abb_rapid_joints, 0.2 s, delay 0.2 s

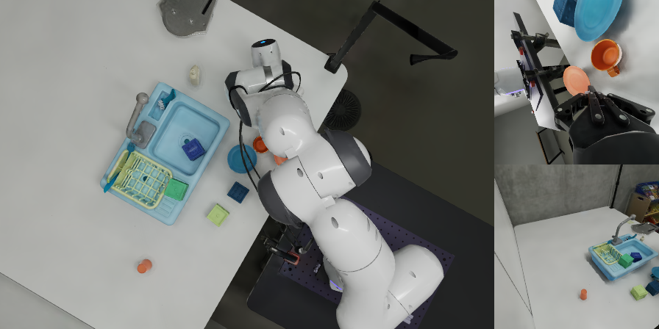R joints -20 57 -20 -97 20 101 84, 339 -247 57, -55 50 -67, 48 -47 -74, 2. Camera 391 -66 1319, 1 -4 -100, -88 -48 1
MoveAbsJ [-20.0,57.0,-19.5,-97.1,19.7,100.9,83.8], vmax, fine, tool0;
g_MoveTo 2.2;

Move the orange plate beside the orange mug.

MoveAbsJ [-20.6,58.2,-18.9,-96.4,20.5,107.3,83.6], vmax, fine, tool0;
g_MoveTo 0.1;
